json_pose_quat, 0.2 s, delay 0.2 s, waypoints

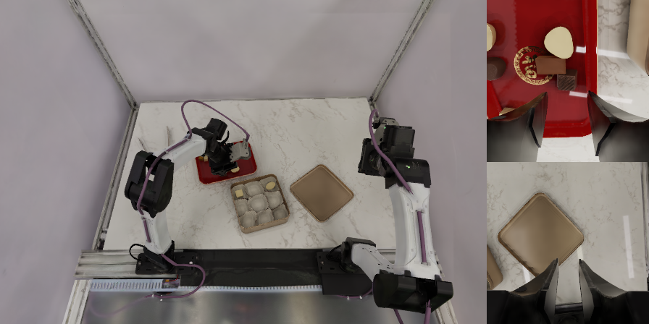R 247 -339 251, 66 -9 -75, -13 -99 0, 23. L 350 124 60, 11 -36 -92, -99 -14 -6, 45. Camera -164 13 974, 51 3 -86, 0 -100 -3
{"right": {"position": [0.247, -0.339, 0.251], "rotation": [0.024, 0.932, -0.062, 0.356], "gripper": 0.023}, "left": {"position": [0.350, 0.124, 0.060], "rotation": [0.103, 0.738, -0.646, 0.165], "gripper": 0.045}}

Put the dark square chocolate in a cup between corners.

{"right": {"position": [0.247, -0.338, 0.251], "rotation": [0.023, 0.933, -0.061, 0.354]}, "left": {"position": [0.355, 0.123, 0.028], "rotation": [0.110, 0.761, -0.625, 0.135], "gripper": 0.044}}
